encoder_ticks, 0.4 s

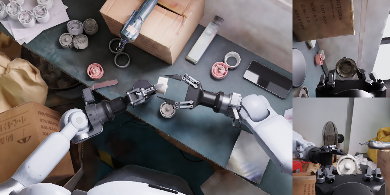R joints -20 50 -50 75 52 34 -48, 417 55 166, 4 100 -1, 99 -4 10, 69. L joints 76 -55 -12 -95 -100 28 30, 414 62 166, 60 -79 7, -10 1 100, 52. Camera 110 34 1329, 22 5 -97, 24 -97 0
1824,2618,1478,2905,2639,2430,1503,69,2916,1422,1917,968,912,2365,2390,52

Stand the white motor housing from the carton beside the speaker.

1797,2625,1521,2902,2619,2416,1492,12,2903,1455,1956,968,883,2331,2396,11
